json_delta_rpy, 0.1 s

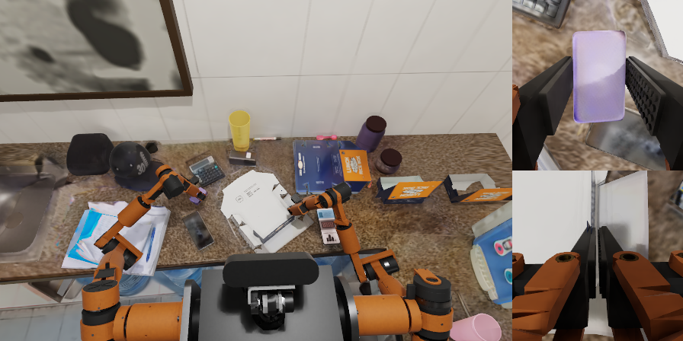R 467 -133 54, 34 24 -91, 57 -82 0, 2. L 530 254 94, 23 -18 -96, -62 -79 0, 40. Camera -83 21 1257, 53 -1 -85, -3 -100 -1

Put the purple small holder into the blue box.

{"right": {"grip": 0.00}, "left": {"position": {"x": -10.4, "y": -24.2, "z": 1.7}, "rotation": {"roll": 0.1, "pitch": 0.0, "yaw": -1.9}, "grip": 0.40}}
